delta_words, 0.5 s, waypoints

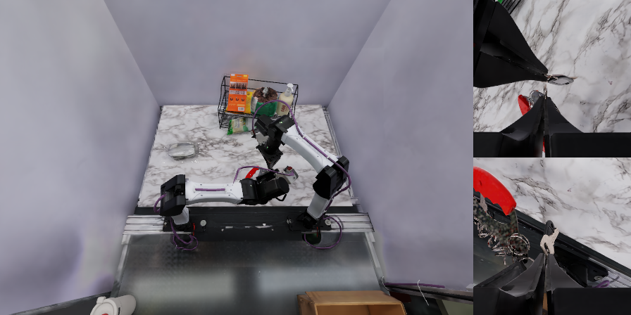R 156 765 384, -13 99 -5, 84 13 53, 3. L 146 761 345, 42 45 79, 60 51 -62, 1. Camera 956, 1 87 49, 100 -1 0

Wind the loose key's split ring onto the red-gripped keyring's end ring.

R left 6 up 1 near 3 tipaway 0 close 3 L right 2 up 1 tipaway 0 close 1
